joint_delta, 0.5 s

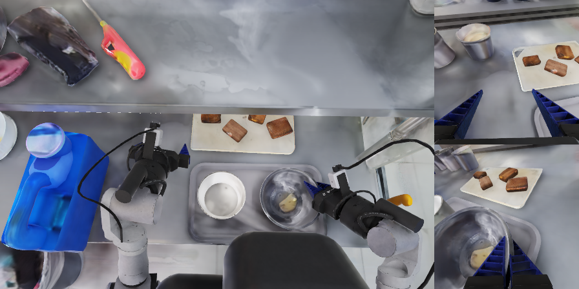R joints 11 -21 -17 -132 -62 73 -114, 341 -214 57, 64 51 -58, 49 -85 -21, 8. L joints -8 8 6 -137 15 83 92, 439 213 116, 80 -14 -58, -16 -99 1, 103. Camera 119 57 957, 35 1 -94, 2 -100 0

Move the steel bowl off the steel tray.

R491472488469484515551492
